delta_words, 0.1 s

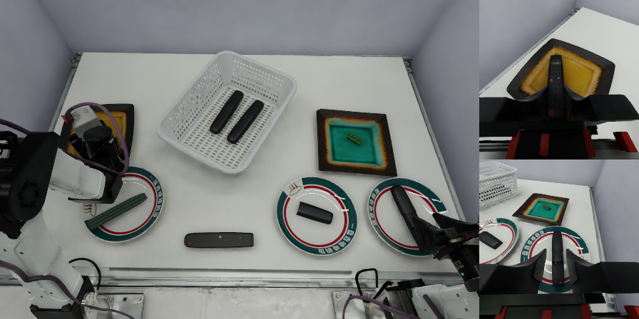R 427 625 186, -17 17 97, 98 -1 18, 43. L -389 675 412, -60 31 74, 78 4 62, 35. Camera 707, 1 88 47, 100 -1 0

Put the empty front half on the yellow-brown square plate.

R right 0 tipaway 0 close 1 L left 5 up 13 away 7 tipaway 6 ccw 2 tipleft 1 close 35
